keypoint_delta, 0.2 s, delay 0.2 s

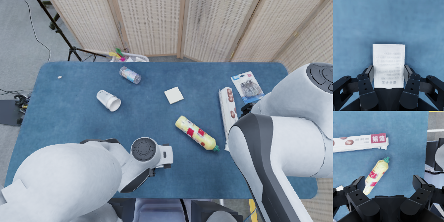R 241 554 137, -1 100 -2, -4 -2 -100, 85. L -65 840 86, 0 100 0, 8 0 -100, 52. Camera 856, 0 93 37, 100 0 0

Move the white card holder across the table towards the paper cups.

L502499498498500508498500492
